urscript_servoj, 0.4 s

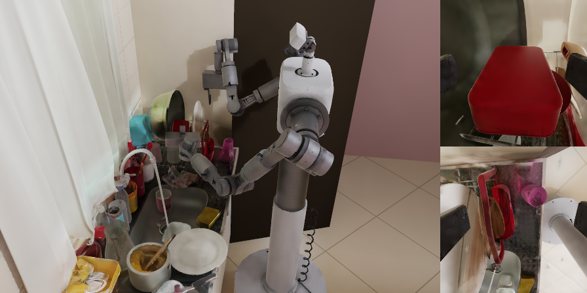R joints 151 -104 -55 -109 -70 140 19, 401 -430 342, -1 0 -100, -100 2 1, 94. L joints -120 -112 140 -54 -79 22 77, 573 -249 272, 28 -95 -15, -96 -27 -11, 93. Camera 116 1552 1426, 12 -82 -56, -99 -14 0
servoj([2.6343, -1.8143, -0.9578, -1.9070, -1.2202, 2.4479, 0.3400]) # right
rq_move(0) # right
servoj([-2.0906, -1.9543, 2.4401, -0.9384, -1.3723, 0.3845, 1.3449]) # left
rq_move(3) # left

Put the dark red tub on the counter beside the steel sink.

servoj([-2.0959, -1.9578, 2.4287, -0.9216, -1.4005, 0.3933, 1.3768]) # left
rq_move(1) # left
